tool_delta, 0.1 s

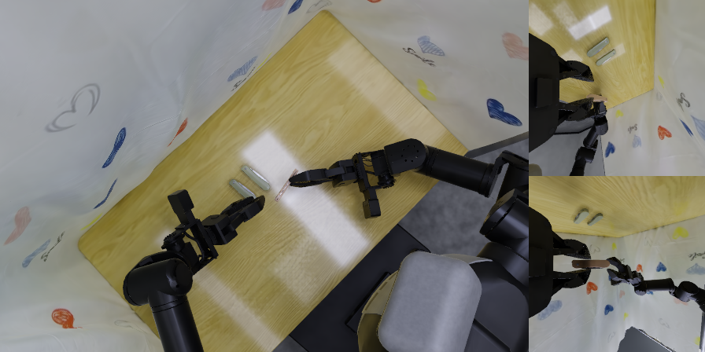R 72 1255 130, -97 -20 -16, 18 -98 13, 23. L -21 1230 82, 64 54 55, 65 -76 1, 39. Camera 1412, 0 99 11, 100 0 0

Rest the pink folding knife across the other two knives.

R503510511493510485480 L499511496487493501501
